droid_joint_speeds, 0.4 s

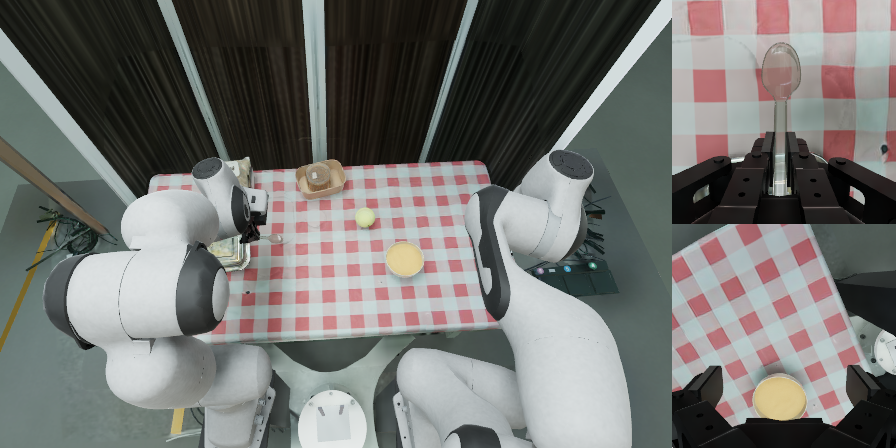R joints -12 -41 -8 -153 -4 112 49, 314 -365 323, 2 1 -100, -94 35 -2, 85. L joints 7 -4 -4 -153 -16 148 58, 416 250 132, 1 -14 -99, -100 -5 0, 8. Camera -95 -7 1160, 47 2 -88, 4 -100 0

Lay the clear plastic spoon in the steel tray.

[0.00, 0.00, 0.00, 0.00, 0.00, 0.00, 0.00, 0.00, 0.16, 0.12, 0.22, 0.12, -0.16, -0.10, 0.43, 0.99]
